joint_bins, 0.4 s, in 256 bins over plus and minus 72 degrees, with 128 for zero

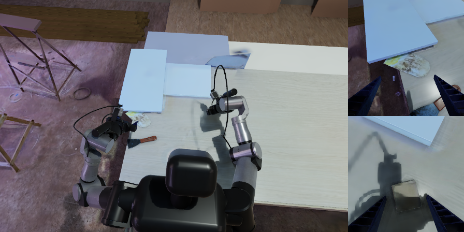R joints -73 -34 20 -52 -52 78 -102, 621 -186 69, 46 25 -85, 48 -88 0, 75. L joints -14 47 29 -132 59 87 82, 441 314 186, 79 -22 -57, -26 -96 1, 103. Camera -112 16 1140, 53 4 -85, 8 -100 1

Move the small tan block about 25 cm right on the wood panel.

129 129 128 129 128 126 127 183 128 128 128 128 128 128 128 255
